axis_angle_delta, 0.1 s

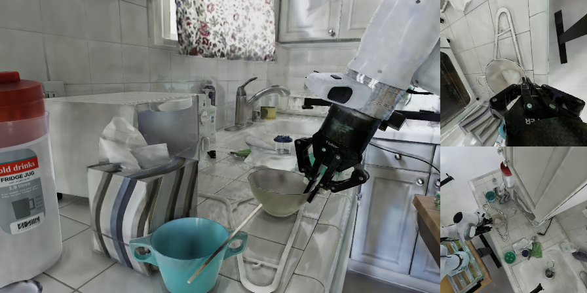R 397 98 54, 34 -12 -93, -87 33 -36, 4. Camera 405 610 257, 29 -93 -24, -95 -31 2

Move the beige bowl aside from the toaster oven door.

position: 0.0 0.0 0.0; rotation: 0.19 0.93 0.32 0.1; gripper: 0.4
